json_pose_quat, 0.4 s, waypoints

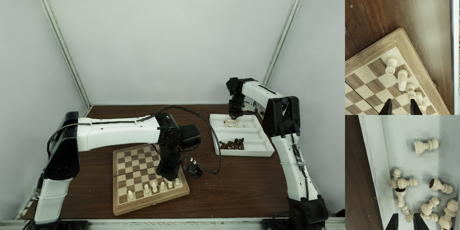R 537 -341 62, 25 -14 -96, -95 14 -27, 20. L 150 14 101, -2 -3 -100, -97 26 1, 22. Camera -177 6 656, 78 0 -63, -1 -100 -1
{"right": {"position": [0.537, -0.341, 0.062], "rotation": [0.049, -0.640, 0.754, -0.137], "gripper": 0.020}, "left": {"position": [0.150, 0.014, 0.101], "rotation": [0.017, 0.610, -0.792, 0.005], "gripper": 0.022}}

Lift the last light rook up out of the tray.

{"right": {"position": [0.546, -0.343, 0.038], "rotation": [0.071, -0.647, 0.748, -0.130]}}
